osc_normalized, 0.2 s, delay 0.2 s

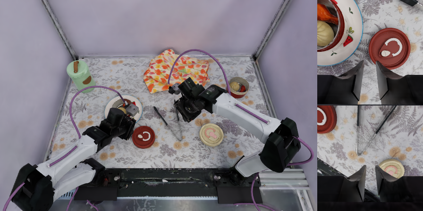R 235 -90 157, 31 29 -91, 68 -74 0, 22. L 211 171 78, 57 -39 -72, -56 -83 1, 26. Camera -176 19 937, 52 2 -86, 0 -100 -2

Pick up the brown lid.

[0.000, 0.000, 0.000, 0.000, 0.000, 0.000, 0.48, 0.014, -0.011, -0.090, 0.000, 0.000, 0.000, 0.40]
